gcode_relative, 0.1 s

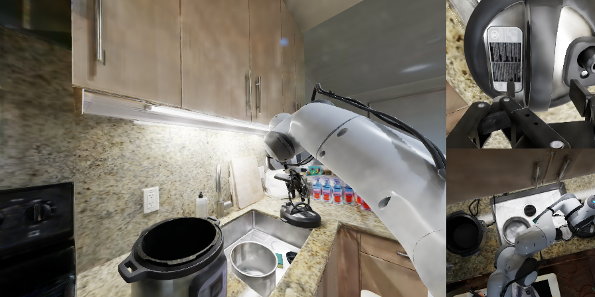R 385 -627 129, -12 -17 -98, 90 -44 -3, 56. Camera 117 321 436, 69 -73 1, -73 -69 -2

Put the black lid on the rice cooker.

G91 G1 X-0.3 Y-0.8 Z-3.8 A-0.2 B0.0 C0.0 S55.9
